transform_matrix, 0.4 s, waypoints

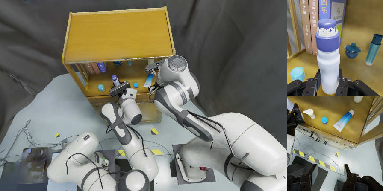R 319 -116 257, 27 10 -96, 35 -94 0, 55. L 470 133 103, 89 34 -31, 39 -92 9, 35. Camera -138 -15 1081, 46 -2 -89, -8 -100 -2
right matrix: 0.897 0.349 0.272 0.319 0.334 -0.937 0.104 -0.116 0.291 -0.002 -0.957 0.257; gripper: 0.055
left matrix: 0.255 0.386 0.886 0.470 0.202 -0.918 0.342 0.133 0.946 0.092 -0.312 0.103; gripper: 0.035

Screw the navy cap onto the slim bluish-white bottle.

right matrix: 0.861 0.427 0.277 0.316 0.405 -0.904 0.138 -0.134 0.310 -0.007 -0.951 0.272
left matrix: 0.302 0.445 0.843 0.558 0.199 -0.894 0.401 0.184 0.932 0.047 -0.359 0.087; gripper: 0.000
